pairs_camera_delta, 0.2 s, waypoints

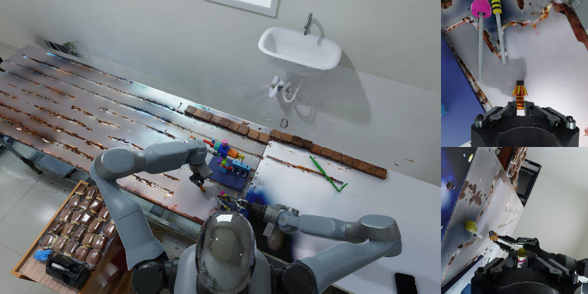R 24 229 1220, -91 -30 29, -21 -27 -94, 13. L -101 190 1328, 0 57 82, -81 48 -34, 13. Camera 1229, 2 -56 -83

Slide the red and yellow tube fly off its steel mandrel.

R: grip=-13 | L: position x=+0 y=+2 z=+5 rotation rx=+0.1 ry=-0.1 rz=+0.0 grip=-13
